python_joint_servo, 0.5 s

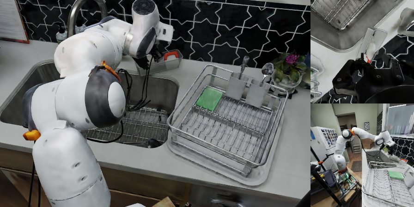R joints -3 26 -44 -98 30 144 29, 502 578 146, 30 36 -88, -9 93 35, 58. Camera 1 -210 848, 37 57 -73, 84 -55 0
arm.servo_j([-0.052, 0.458, -0.764, -1.706, 0.518, 2.507, 0.498])
arm.gripper.move(0.058)

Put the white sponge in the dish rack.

arm.servo_j([-0.136, 0.552, -0.684, -1.643, 0.570, 2.548, 0.481])
